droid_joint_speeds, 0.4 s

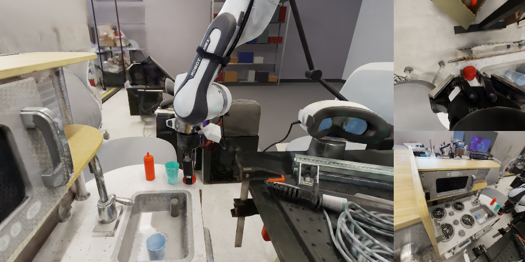R joints -39 56 5 -104 3 155 -34, 491 -311 21, -2 15 -99, 9 99 14, 40. Camera 478 283 447, -2 -92 -39, -100 2 0

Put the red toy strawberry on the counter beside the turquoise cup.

[0.00, 0.00, 0.00, -0.01, 0.01, 0.01, 0.00, 0.99]
